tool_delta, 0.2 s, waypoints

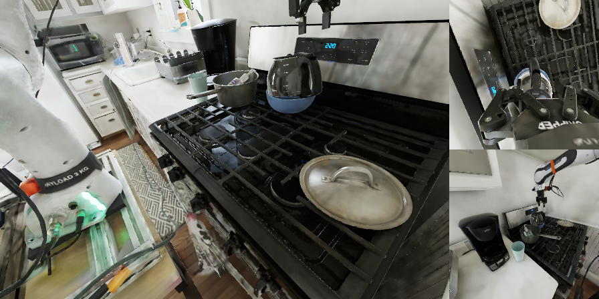R 234 78 582, 8 98 -18, -93 1 -38, 75. Camera 363, -8 62 78, 99 12 0

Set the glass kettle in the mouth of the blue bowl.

R505505481497498497501
